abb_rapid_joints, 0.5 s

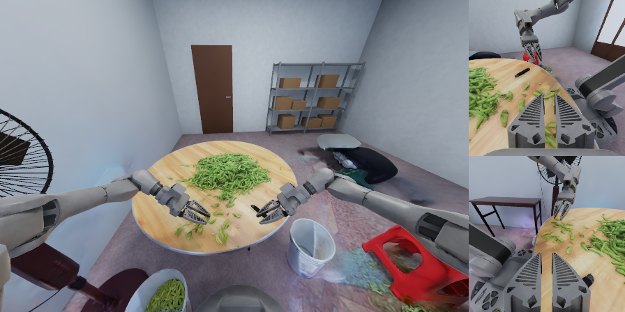R joints -12 -57 -56 -79 33 12 78, 424 -91 86, -20 82 -54, 97 24 0, 27. L joints -6 64 86 -69 -47 -28 -78, 423 164 86, -19 -82 -55, -98 22 0, 28. Base. Camera 49 26 645, 86 1 -51, 0 -100 -1
T_ROB_R: MoveAbsJ [-12.0,-56.6,-55.7,-79.3,32.5,11.5,78.0], vmax, fine, tool0;
T_ROB_R: g_MoveTo 27.0;
T_ROB_L: MoveAbsJ [-6.3,63.7,85.5,-69.4,-47.0,-27.7,-77.7], vmax, fine, tool0;
T_ROB_L: g_MoveTo 27.6;
Set_base [0.0,0.0,0.0];

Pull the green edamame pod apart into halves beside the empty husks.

T_ROB_R: g_MoveTo 27.5;
T_ROB_L: g_MoveTo 27.9;
Set_base [24.7,-3.2,-0.2];
